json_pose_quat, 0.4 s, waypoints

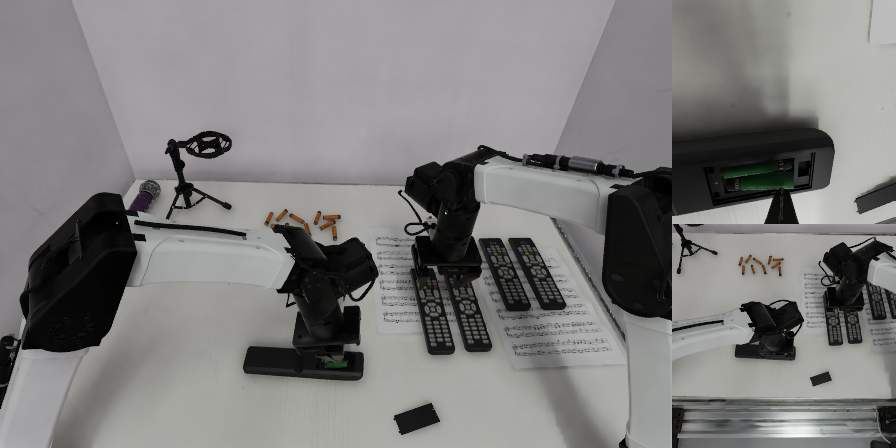R 336 -184 93, 4 -1 -100, -4 100 -1, 62. L 210 -4 47, 0 -24 -97, -6 -97 24, 0. Camera -176 7 670, 76 0 -65, 1 -100 2
{"right": {"position": [0.336, -0.184, 0.093], "rotation": [0.019, -0.019, 1.000, -0.004], "gripper": 0.062}, "left": {"position": [0.210, -0.004, 0.047], "rotation": [0.120, 0.992, -0.028, 0.003], "gripper": 0.000}}

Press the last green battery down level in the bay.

{"right": {"rotation": [0.020, -0.019, 1.000, -0.003]}, "left": {"position": [0.213, -0.005, 0.047], "rotation": [0.122, 0.992, -0.022, 0.006]}}
